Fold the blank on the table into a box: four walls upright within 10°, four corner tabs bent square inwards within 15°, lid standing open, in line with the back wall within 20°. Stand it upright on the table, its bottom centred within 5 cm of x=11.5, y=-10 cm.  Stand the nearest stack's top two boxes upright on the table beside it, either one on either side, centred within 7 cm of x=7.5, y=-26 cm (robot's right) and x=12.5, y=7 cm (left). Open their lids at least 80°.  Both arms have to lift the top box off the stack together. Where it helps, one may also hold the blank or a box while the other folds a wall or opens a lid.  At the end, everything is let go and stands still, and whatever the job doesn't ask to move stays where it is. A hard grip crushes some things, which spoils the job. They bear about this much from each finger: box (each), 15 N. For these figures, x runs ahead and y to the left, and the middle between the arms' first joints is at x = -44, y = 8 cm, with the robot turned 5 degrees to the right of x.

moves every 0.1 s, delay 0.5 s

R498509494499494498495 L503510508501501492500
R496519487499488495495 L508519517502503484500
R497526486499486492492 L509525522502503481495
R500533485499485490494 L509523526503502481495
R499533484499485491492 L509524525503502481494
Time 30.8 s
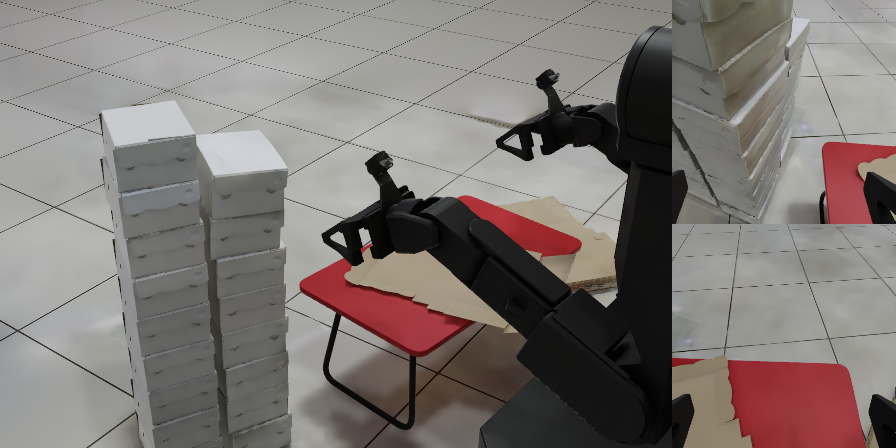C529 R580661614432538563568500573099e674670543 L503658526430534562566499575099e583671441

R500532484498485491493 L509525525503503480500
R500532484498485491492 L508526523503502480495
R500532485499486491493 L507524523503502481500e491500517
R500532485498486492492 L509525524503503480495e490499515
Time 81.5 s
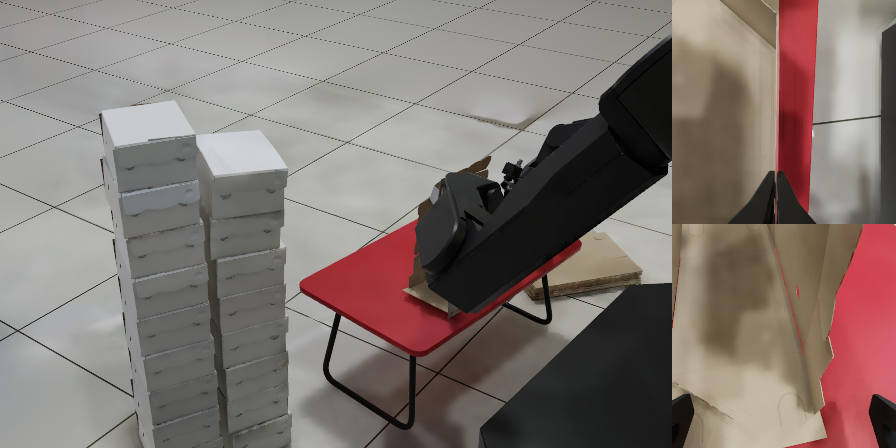C529 R573711608432557453442498581099e658638603 L567706572524594524572499431001e537646488

R500501499501499499492
R502502499500500499492
R502502499500500500492
R503502500500500499492
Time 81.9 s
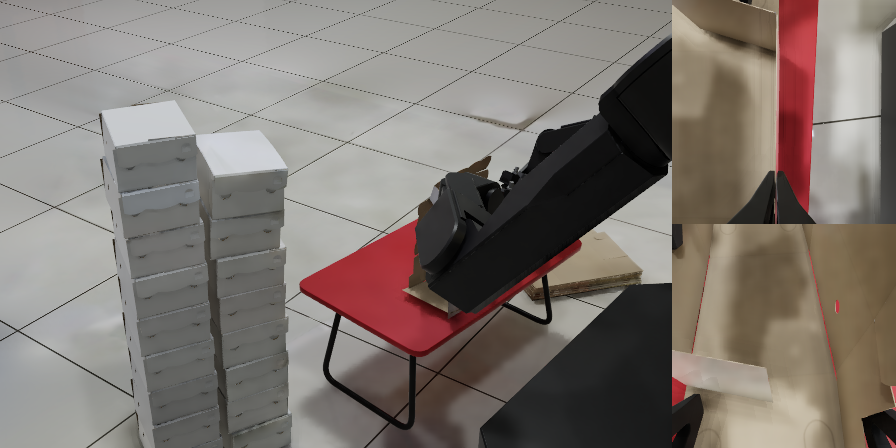C529 R573713602439558445433500574087e653637603 L567706572524594524572499431001e537646488

R503502499500500499492
R502502500500500500492
R502501500500500500492
R502501500500500499492
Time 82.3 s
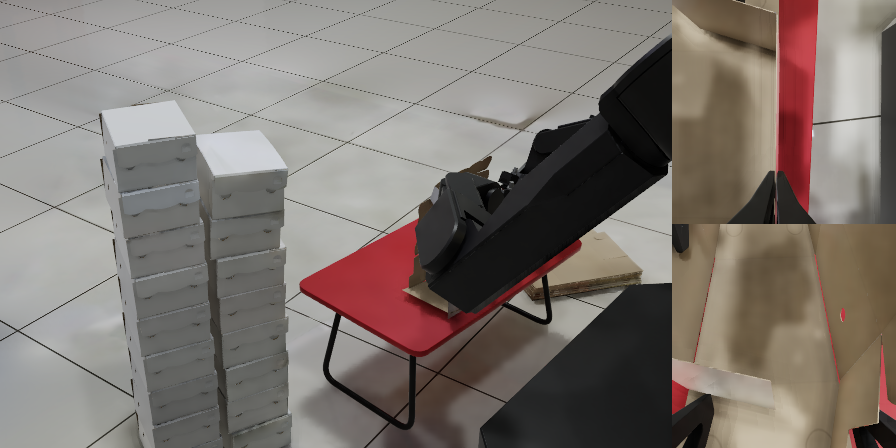C529 R573712601440558444431499573075e652637604 L567706572524594524572499431001e537646488

R502501500500500499492
R500500501500500500492
R501500501500500500492
R501501500500500500492
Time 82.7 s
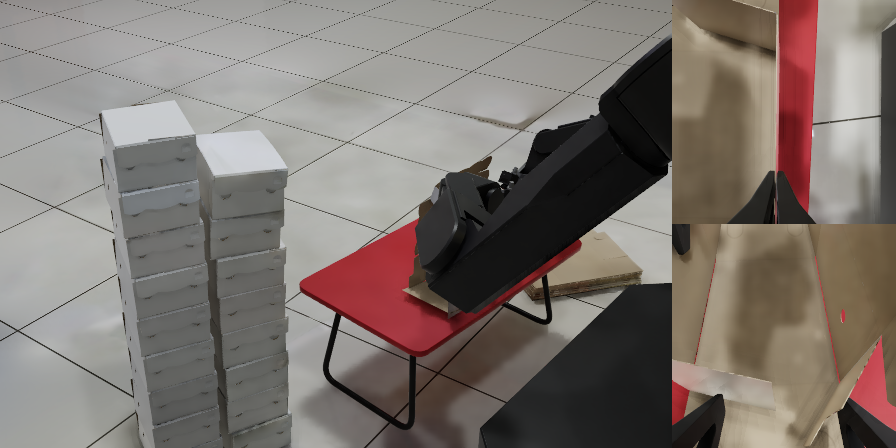C529 R573712601440557444431500573062e652637604 L567706572524594524572499431001e537646488

R501501500500500500493
hold
hold
hold
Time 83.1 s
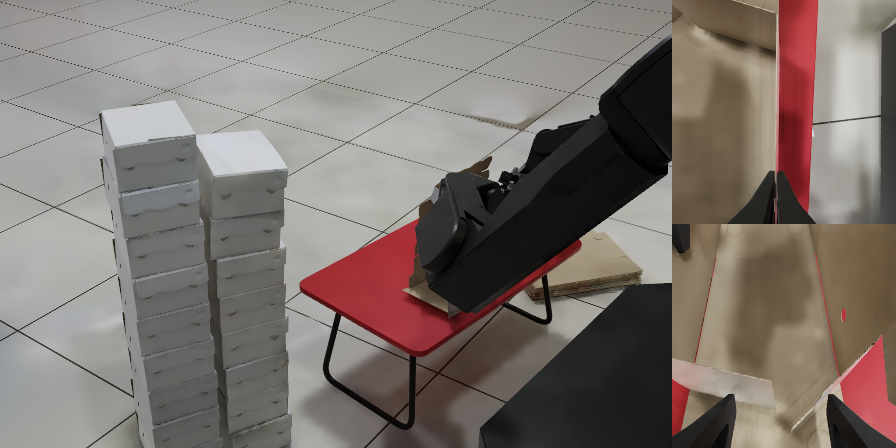C529 R573712601441558444431500573049e652637604 L567706572524594524572499431001e537646488

hold
hold
R497500497500498500500
R494500493500495500500
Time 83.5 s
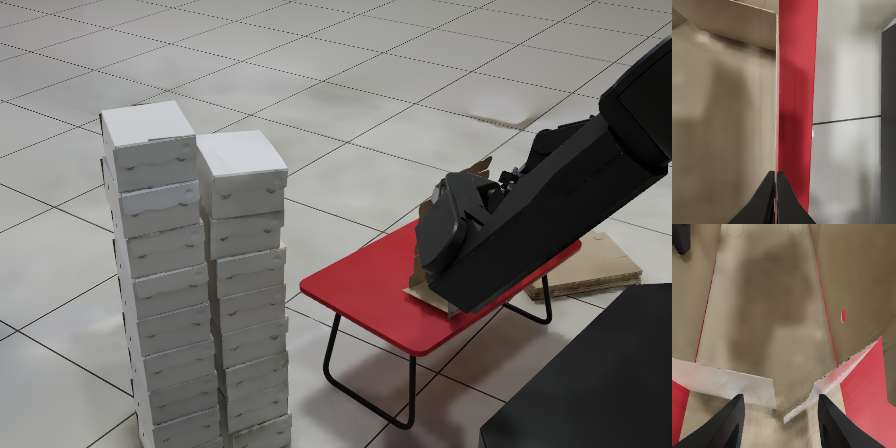C529 R573712601441558444431500573041e652637604 L567706572524594524572499431001e537646488

R492500492500496500500
R487497494
R490497496
R493497498
R503496508
R512497516
R521499525501500499505
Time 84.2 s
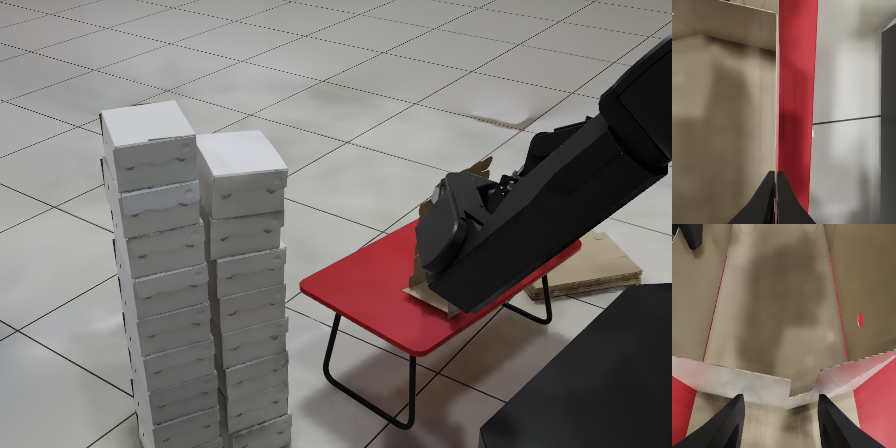C529 R573714599444558441428500569041e650637604 L567706572524594524572499431001e537646488

R526500531502501498505
R519500525502502498500
R514501519502502499506
R512501514501501500506
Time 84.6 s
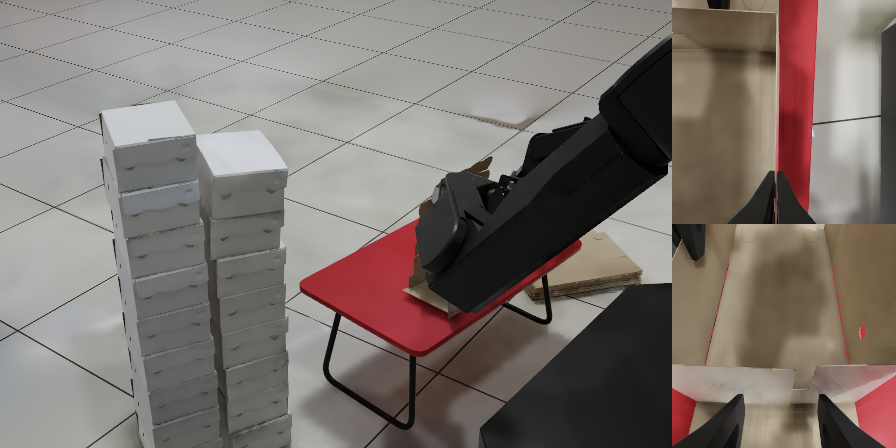C529 R572713598444556439427500568041e650636604 L567706572524594524572499431001e537646488

R514502517
R512501516
R509502513 L500500499501500499500
R507502510 L499499499502500498500
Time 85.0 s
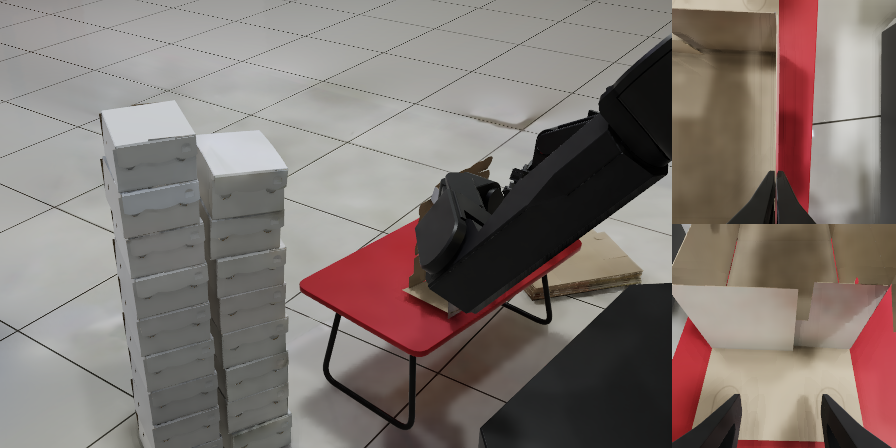C529 R579713605445557439427501568045e651633606 L567706572524594524572499431001e537646488

R508504510 L497499498502500498500
R505503509 L495499497
R502504507 L494499496502499498500
R500505505 L493498496504499497500
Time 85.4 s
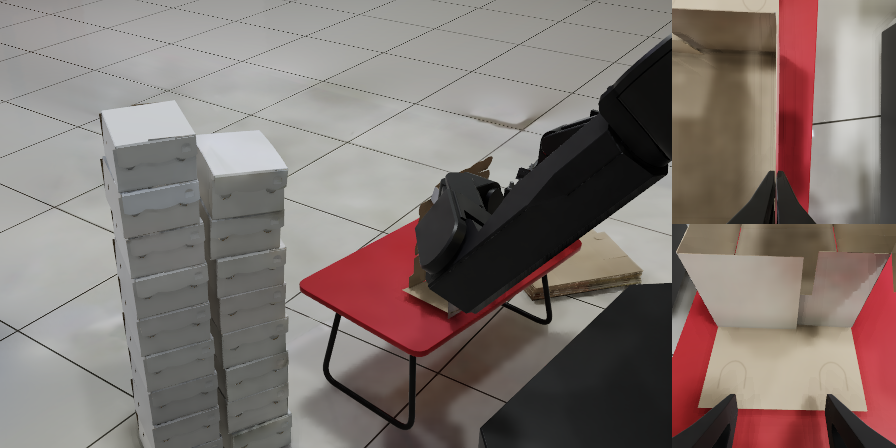C529 R583714607445557440427501568049e651632607 L567706572524594524572499431001e537646488

R500503504 L489498494504499497500
R496501501 L487499493503498498500
R494498500 L489501493
R494498500 L492502494
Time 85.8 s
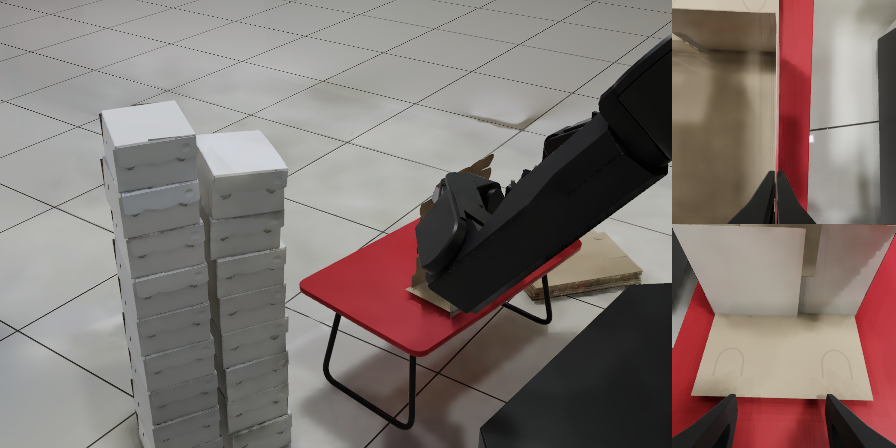C529 R586716609445558440427501568049e651632607 L569705573527593526571499430001e537646488

R495498500 L493503494
R495498500 L493503494
R495498500 L493503494
R496499500 L494503495
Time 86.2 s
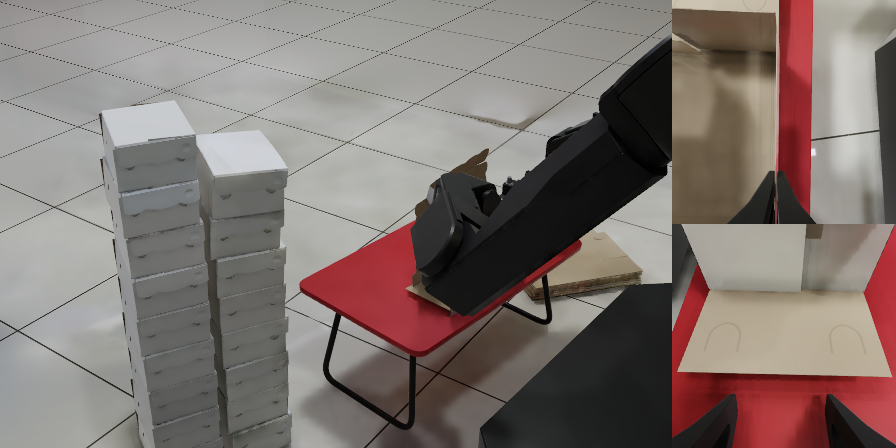C529 R587717611444558441428501569049e650632607 L568704573531590531571500430001e535646486

L496502497
L498502498
L498501499
L499501499
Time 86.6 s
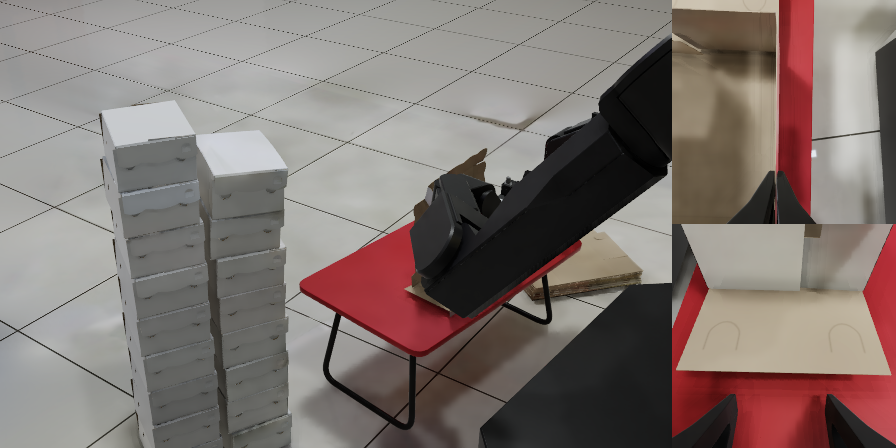C529 R586717611444558441427501569049e650632607 L567704573531590531571500430001e535646485

hold
hold
hold
R496500495
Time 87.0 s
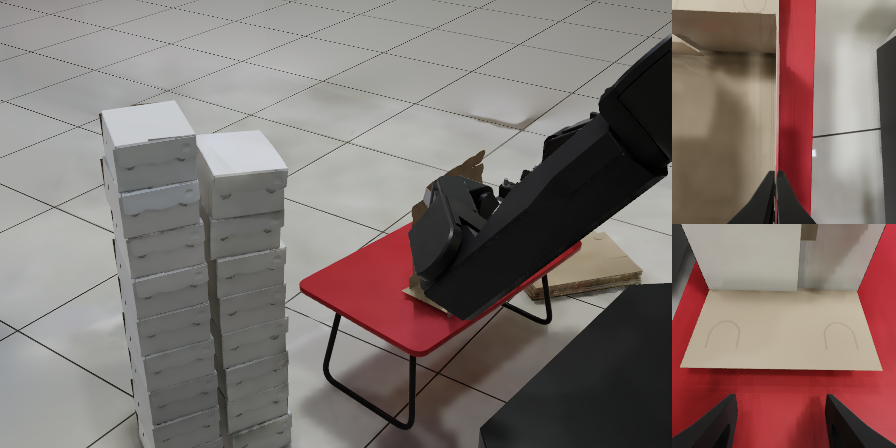C529 R586717611444558441427500569049e649632607 L567704572531590531572500430001e535646484

R492500491
R489499487
R487496485498499503500
R492498487498499502500
R498500490
R499498492 L501501500498501501500
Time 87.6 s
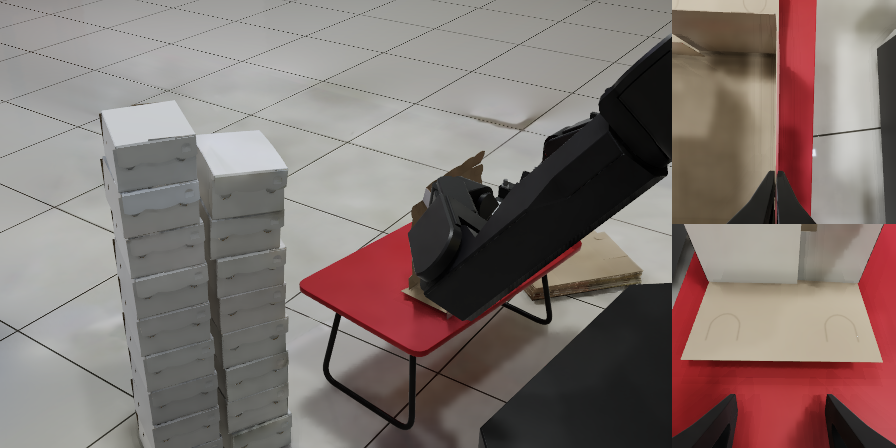C529 R586718611445560442428500569049e649632607 L566704572531590531572500431001e535646484

R498494491 L501502501497501502500
R496490490 L503502504497500503500
R496488491 L504501505497500504500
R496486491 L508500507497501503500
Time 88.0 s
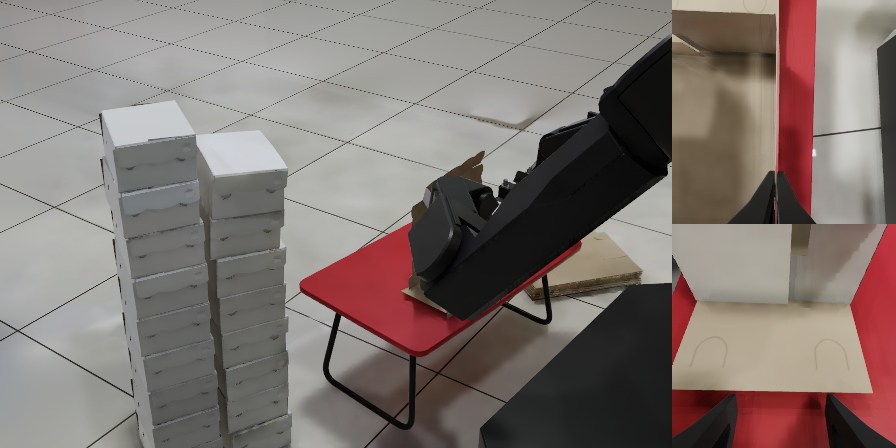C529 R582717610444560442427498569049e649633606 L566704572531590531572500431001e535646484

R496485491 L511499508497502503500
R494486488 L510499508498502502500
R494488487 L510500506
R496491489 L508500505
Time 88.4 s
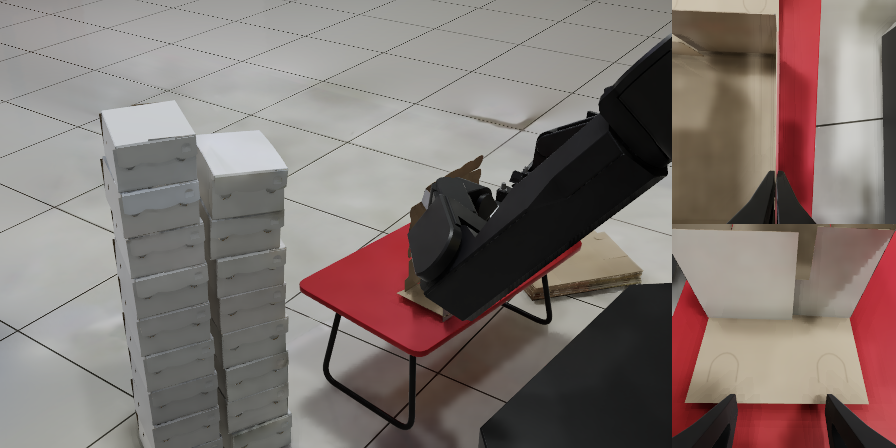C529 R579715606445559441427499568049e650633606 L564706571527592528573499431001e535646484

R500495494 L507500504
R500496494 L507500504
R500498493 L507500504
R497496491 L507500503
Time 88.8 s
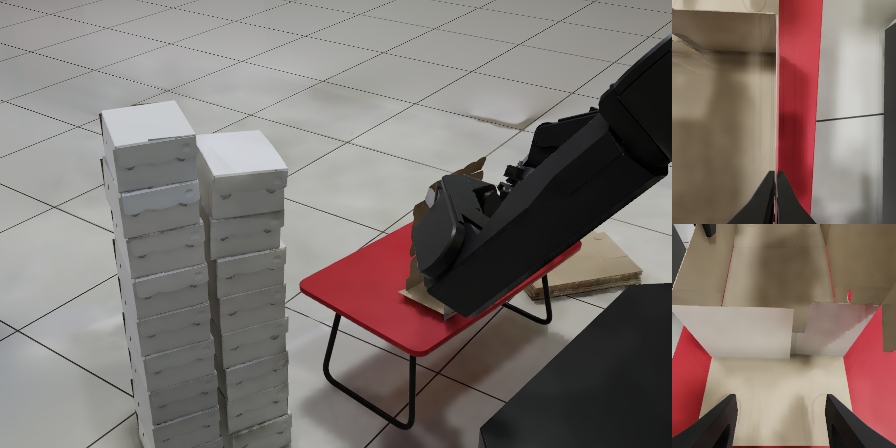C529 R576710603444559442427499569049e653634606 L565706571524594525573499432001e536646486

R498497491 L504499502
R497497491 L502499501
R496498489
R497499489
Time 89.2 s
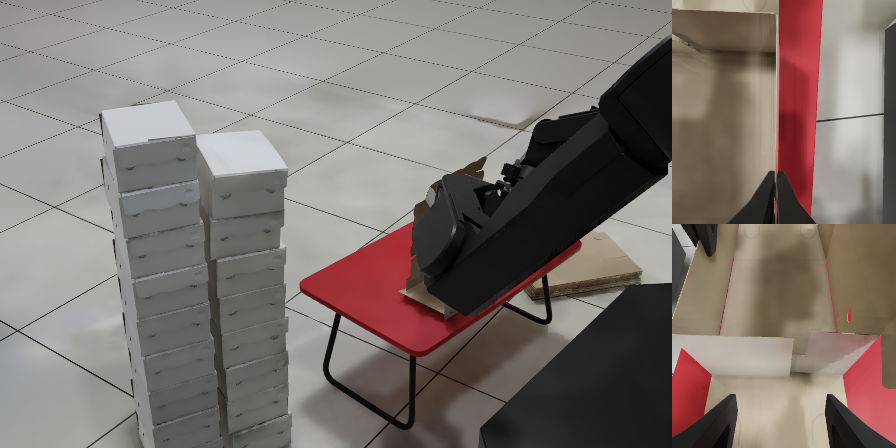C529 R574708601444559442427499569049e654635605 L566706572524594525573499431001e536646487

R498498490
R500499492
R500499494
R500499494
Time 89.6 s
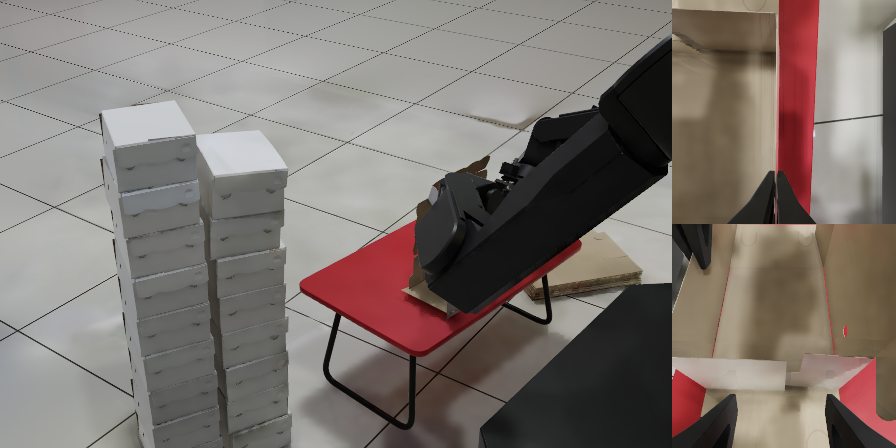C529 R573708601444560443428499569049e655636605 L567706572524594524572499431001e537646488

R501500494
R500499495
R500500497
hold
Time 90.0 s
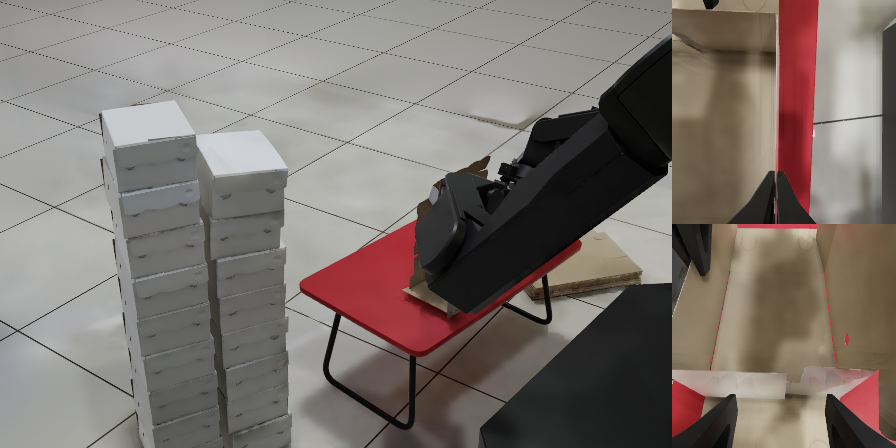C529 R572707600444560443428499569049e654636604 L567706572524594524572499431001e537646488

hold
hold
R510501510
R521503521
R523507524502500497500
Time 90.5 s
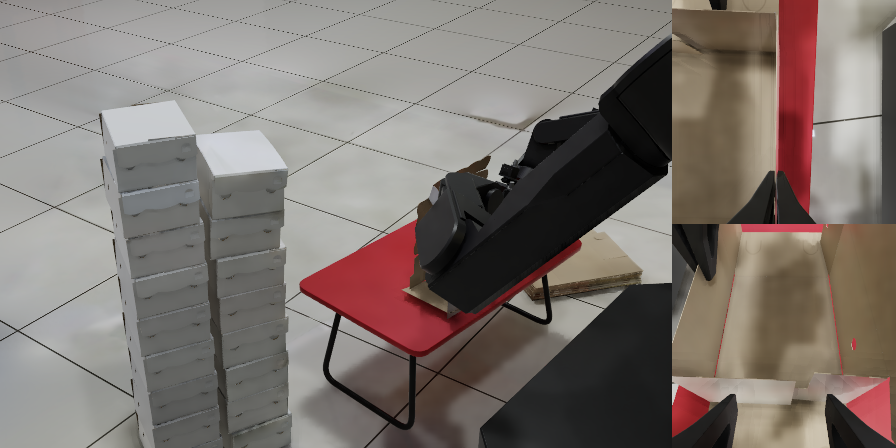C529 R573707598444559442427499569049e655636604 L567706572524594524572499430001e537646488

R529511535503502496500
R528509538503502498500
R528516535503502496500 L499498500502500498500
R526520531503503495500 L498497499504500496500
R517520522503503496500 L494497496504500496500
R509517514503502497500 L490498494504499496500
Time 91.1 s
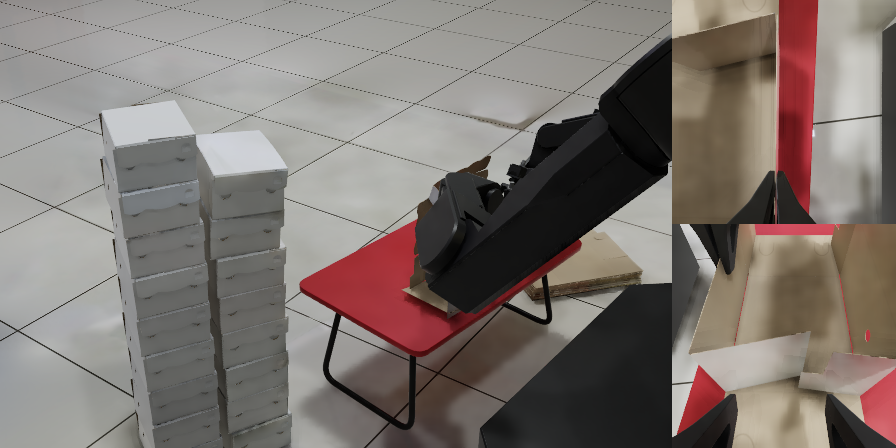C529 R577708599444554438426500567049e655635605 L567706572524594524572499430001e537646488

R501512505 L486497493505498496500
R498509504 L486499492504498496500
R497504503 L490501491
R496502502 L491503492
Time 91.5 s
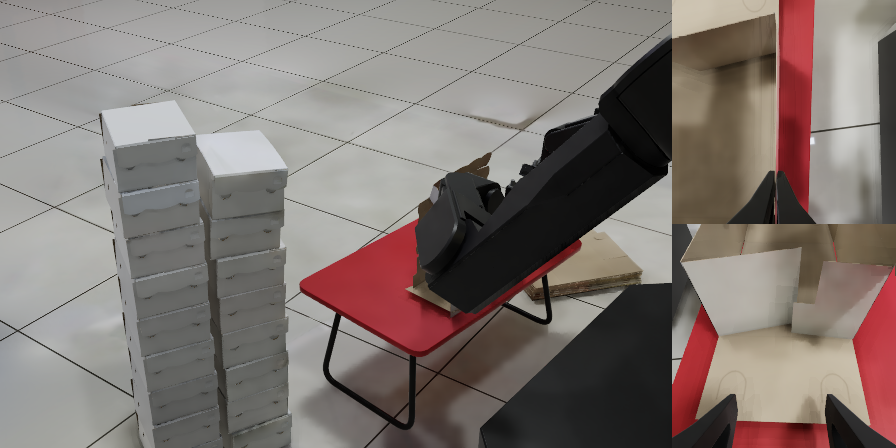C529 R584713608443556439427500568049e653632607 L569705573528592527571499430001e536646488

R493498499 L492504493
R493499497 L492504493
R491498495 L492504493
R491498494 L492504493
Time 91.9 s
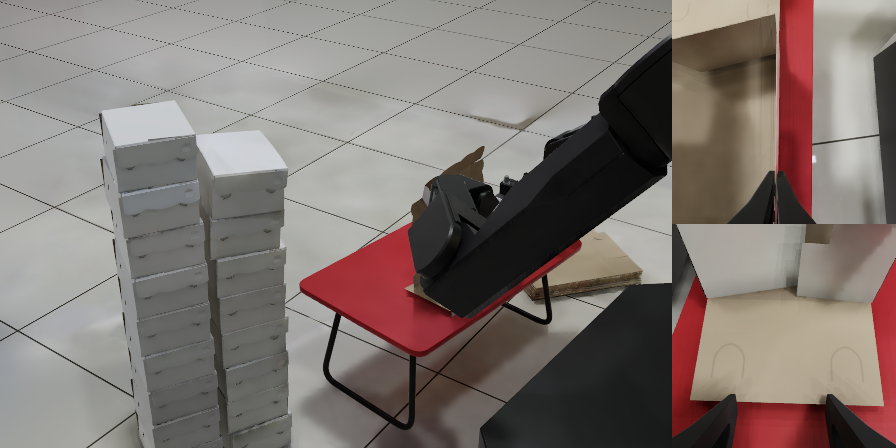C529 R585718609444557440427500569049e650633606 L567703574533588533571499430001e535646485

R494495495 L494505495498499503500
R497494496 L497505498496499504500
R499491498 L502504501496500505500
R500489500 L505502505496501504500
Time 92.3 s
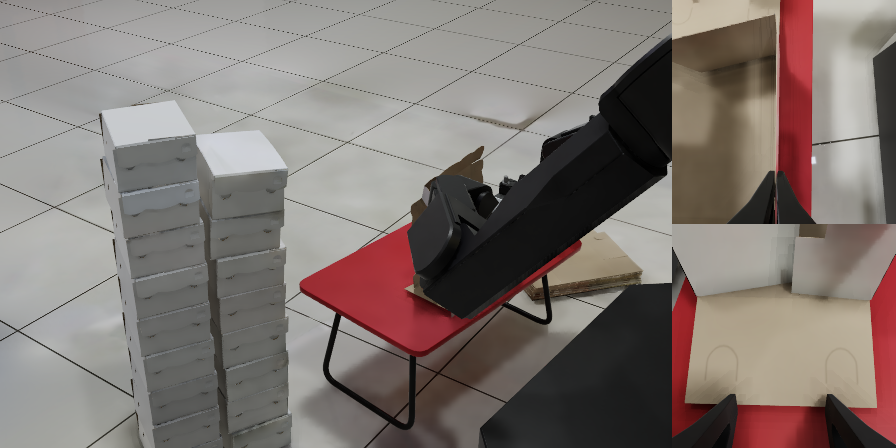C529 R583718608444559442428500569049e649634606 L567703573534588533571499430001e535646484

R500487500 L509500507496501504500
R499486500 L511500510496501504500
R496487496 L511500508498502502500
R495488495 L508500506
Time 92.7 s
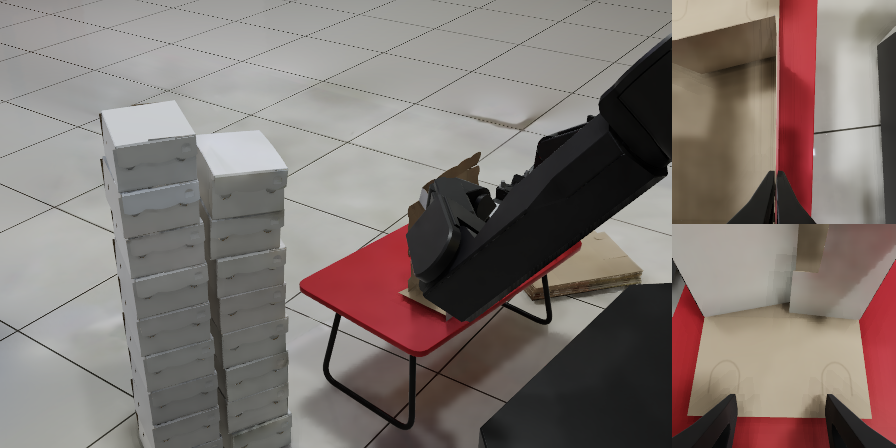C529 R580716605444558441427500569049e650634605 L565705571530591530572499431001e535646484

R497490496 L505500505
R498494498 L504500505
R499496500 L505500505
R499498499 L504500505
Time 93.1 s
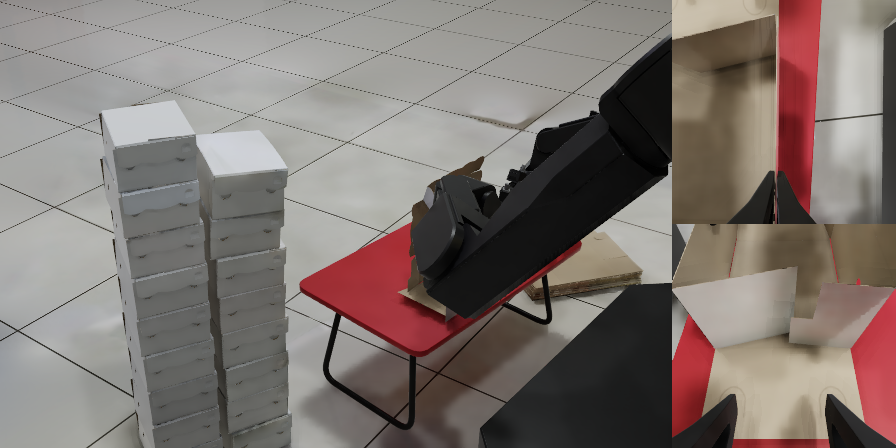C529 R577712602444558441427500569049e653635605 L566706571525594525573499431001e536646486

R498498498 L504500503
L503500502
R499499498 L502500501
R498499497 L502500501
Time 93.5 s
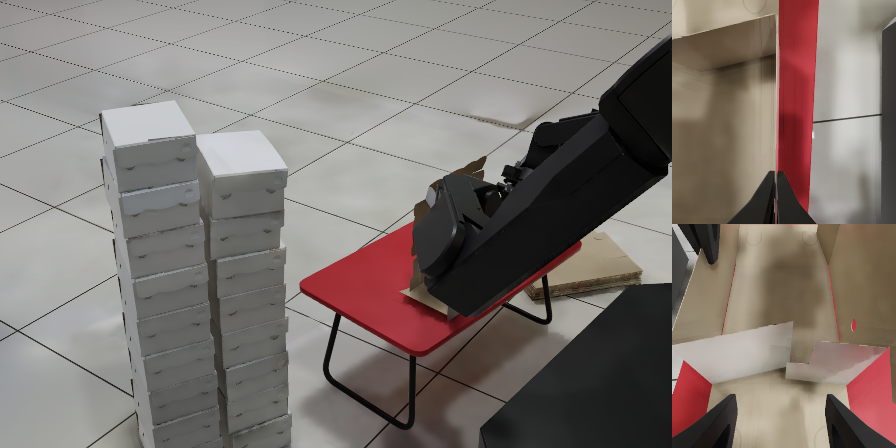C529 R574708599444558441427499569049e654636605 L566706571525594525572499431001e536646487

R498499496
R498499497
hold
hold
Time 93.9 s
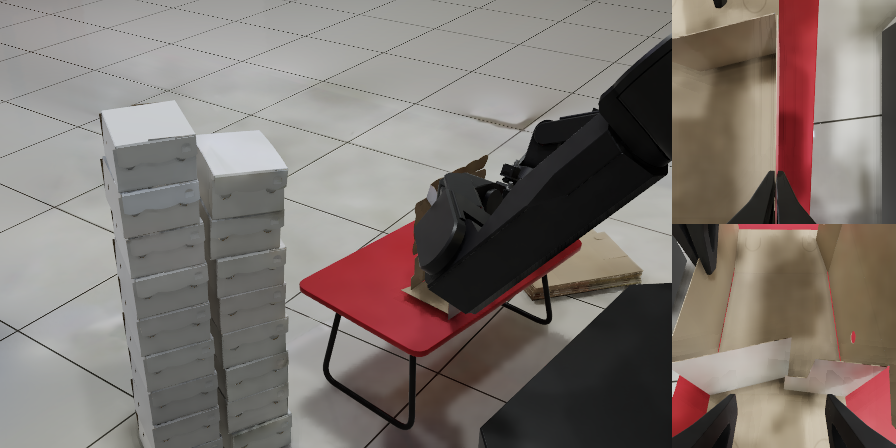C529 R573708599444559442428499569049e655636604 L567706572525594524572499430001e536646488

hold
hold
R512502510
R523504520
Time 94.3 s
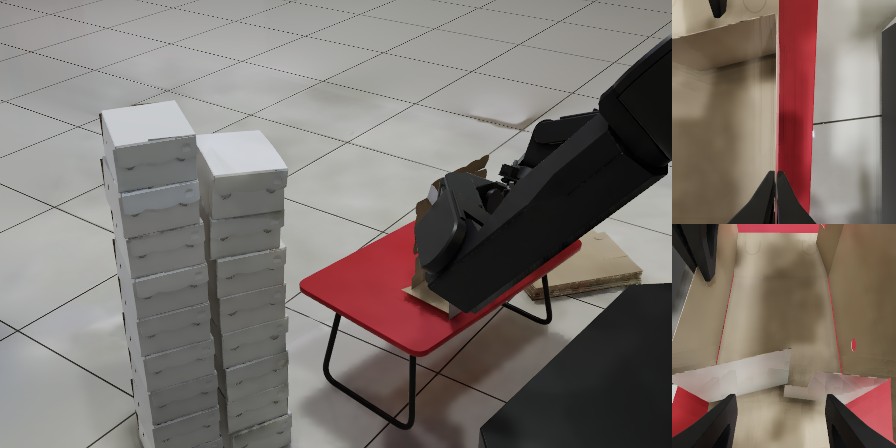C529 R572707598444559442428499569049e655637604 L567706572525594524572499430001e537646488

R525508523502501497500
R530511532503503496500
R529509535503503498500
R523509528503502496500
R520512526503502496500 L499499499502500498500
R516513524503501498500 L498498498504500497500
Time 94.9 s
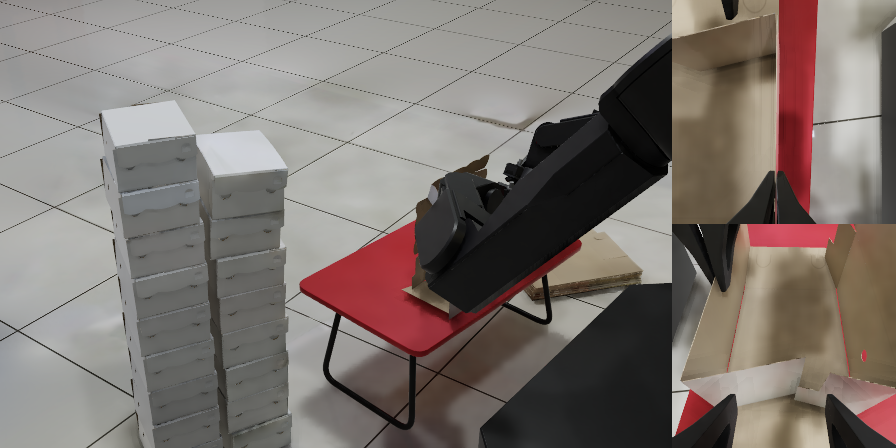C529 R575707597443554438426500568049e655636604 L567706572525594524572499430001e537646488

R513512520503502497500 L495498497502499498500
R508512513502502497500 L491497495503499498500
R502511507 L489496494504499497500
R501512506 L488496492505499496500
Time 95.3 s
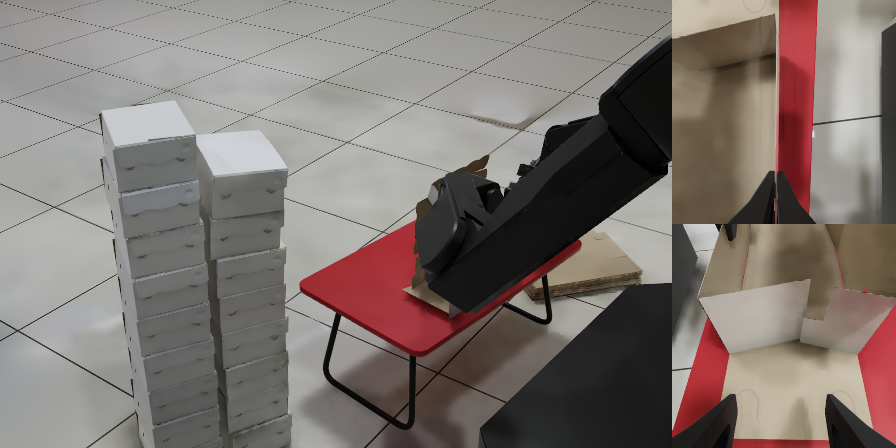C529 R582710604443555439427501569049e657634606 L567706573525594524572499430001e537646488

R500509506 L488497492505498495500
R498504505 L490498493503498498500
R497502503 L491501493
R496499502 L492501494
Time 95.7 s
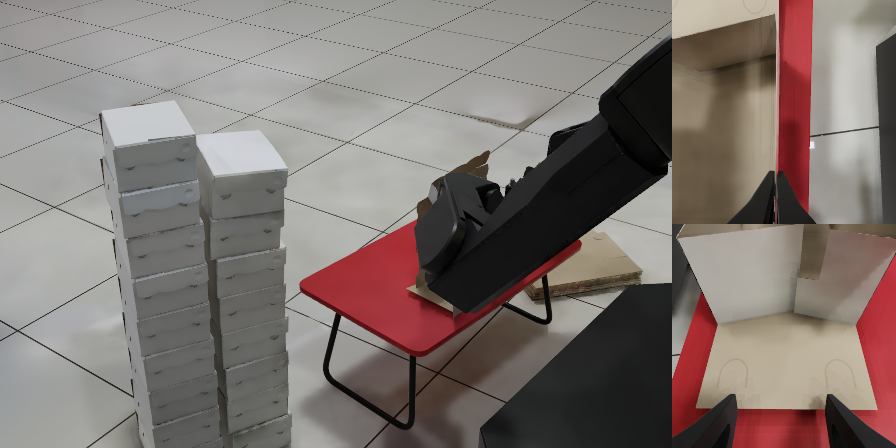C529 R586715608442556440428500570049e655633607 L569705574529591528571499430001e536646488

R495499500 L492501494
R493499498 L492501494
R491499496 L492501494
R491498497 L493500496
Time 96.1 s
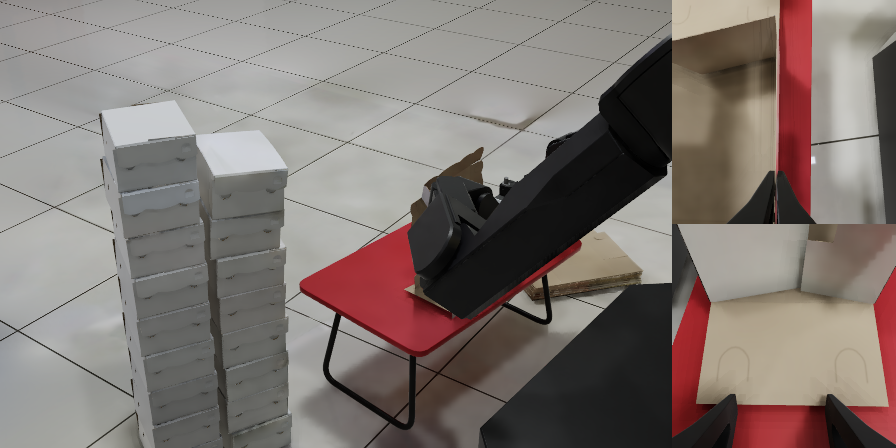C529 R585718607443557441428501570049e651634606 L568704573534588533571499430001e535646485

R494498498 L495500498
R499499502
R500499503
R500499503
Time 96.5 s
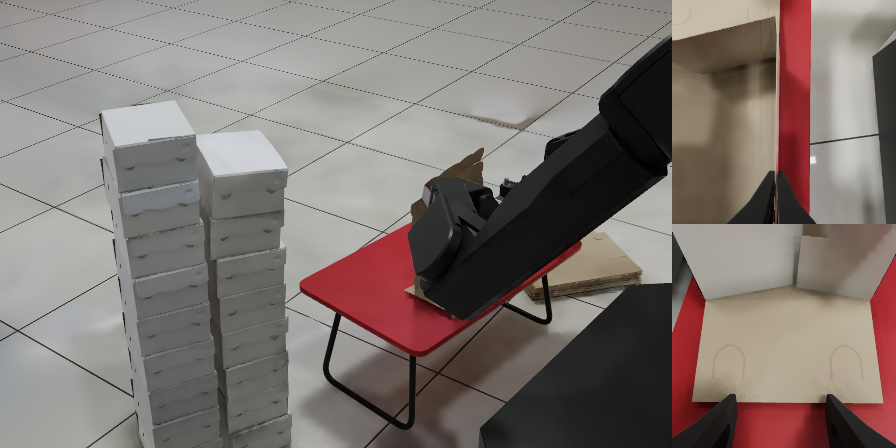C529 R585718608444559442429501570049e651634605 L567704572533588533571499430001e535646484

R500499503
R500499503
R501499503
R502500502
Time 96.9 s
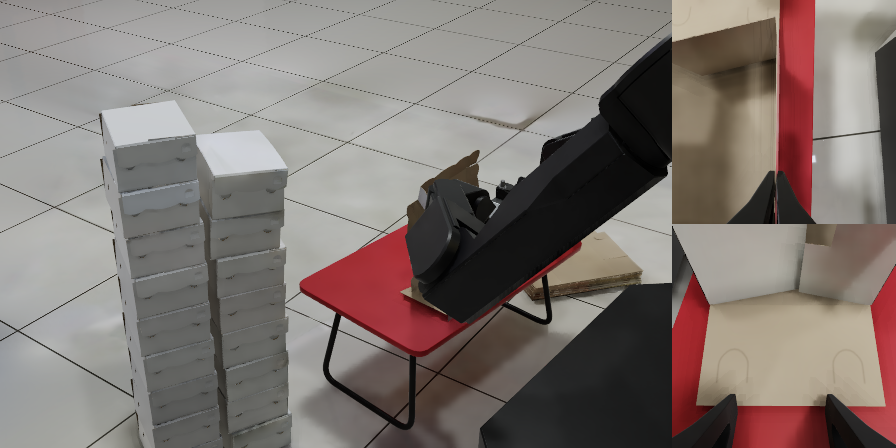C529 R583718606444558441428501570049e651635605 L566704572533588533572500430001e534646483

R501500502
hold
R502500501
R502501501
hold
R504498504
R509496508
R512494512 L501501502497500502500
R515493516 L503503503494500505500
R510495512 L507504506494500506500
R503497507 L514503510494501505500
R511497495503504499495 L515502507496508503500
R524498488504510497495 L512501504498513501500
R534494475501512499492 L505502501499514501500
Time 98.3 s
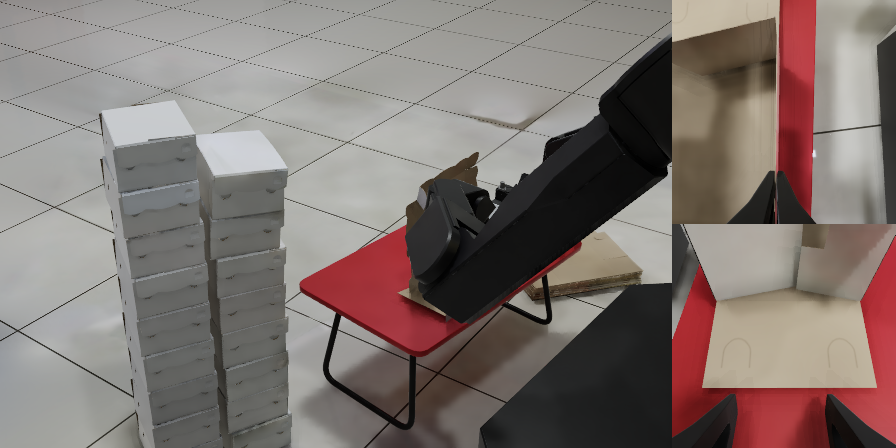C529 R585717608442556441429501570049e652634606 L564705570530590531572500431001e534646483

R535500470502513496492 L504501502499514501500
R516493475501507501492 L505501503499510501500
R510490475502507502492 L507500504499511501500
R514493479504512498492 L508501502499514501500
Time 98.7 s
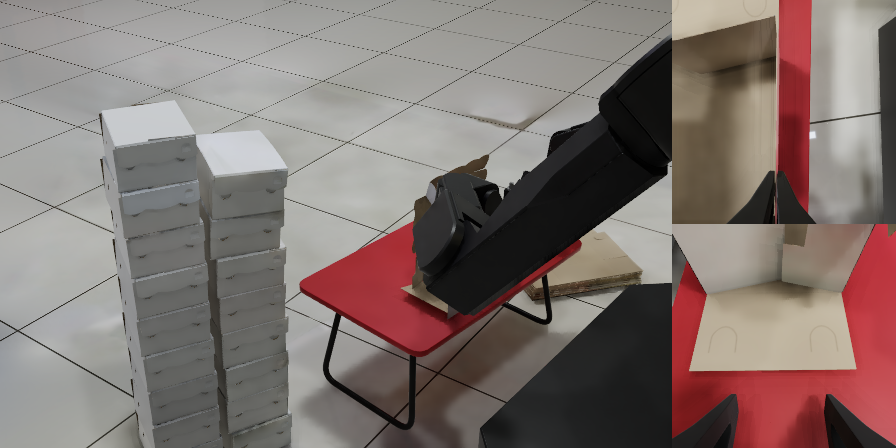C529 R587716610441561447433499574047e658634605 L567706571526594524568499427001e536645487

R518493477501508499492 L505500504500510501500
R519499472500507497492 L505500504500510501500
R512495476502511498492 L506501501499513501500
R509491475502508500492 L506501503499511501500
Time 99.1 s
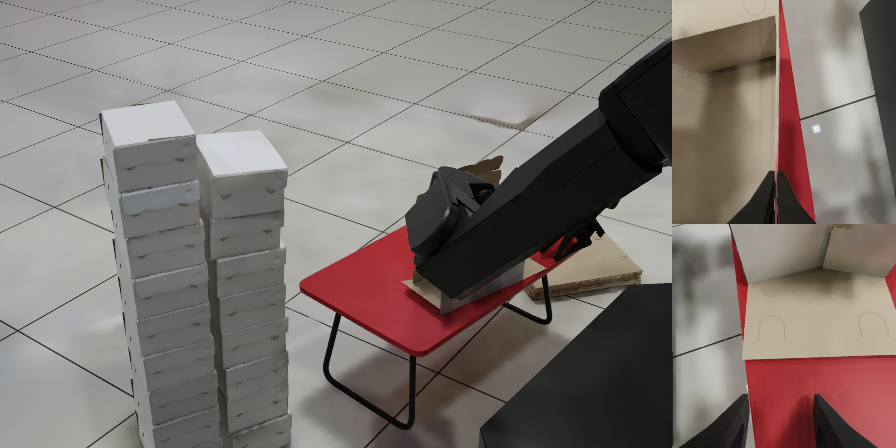C529 R599717600436565458447502585035e684641596 L568706570530594519555499417001e534641491

R510497472499505499492 L506500505499508501500
R500503487500503500493 L505501503499505501500
R495510495500501502495 L504501504
R494518495499500501495 L503500504
